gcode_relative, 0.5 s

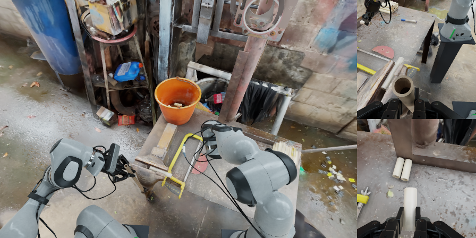R 554 -239 107, 52 -6 -85, -15 -99 -2, 22. L 253 254 298, -2 -73 -69, -100 -2 5, 18. Camera -90 42 1262, 57 1 -82, 5 -100 2

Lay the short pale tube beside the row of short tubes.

T1 G91 G1 X62.1 Y-20.7 Z-25.4 A-0.3 B0.8 C-6.3 S0.2
T2 G91 G1 X-29.6 Y-94.8 Z-19.6 A20.3 B-2.5 C-11.4 S0.3
